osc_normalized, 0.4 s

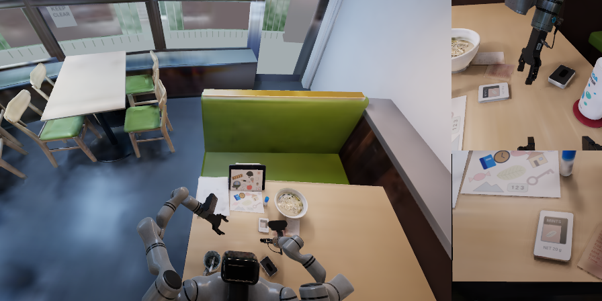R 321 -196 47, 34 14 -93, 12 -99 -11, 65. L 341 63 157, -16 -69 -71, -97 23 -1, 64. Camera -73 56 1288, 65 2 -76, 6 -100 2

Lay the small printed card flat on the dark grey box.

[0.168, 0.024, -0.009, 0.042, 0.011, -0.155, -1.00, 0.000, 0.000, 0.000, 0.000, 0.000, 0.000, -1.00]
